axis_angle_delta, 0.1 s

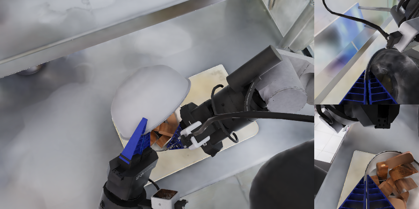R 270 20 86, -6 77 -64, 96 21 17, 4. L 296 66 263, 50 -55 67, 26 -64 -72, 7. Camera 149 104 777, 31 -13 -94, -38 -93 0

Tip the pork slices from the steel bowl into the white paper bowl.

right gripper: 0.2
left position: 0.0 -0.1 -0.2; rotation: 0.69 0.52 0.50 0.3; gripper: 0.0
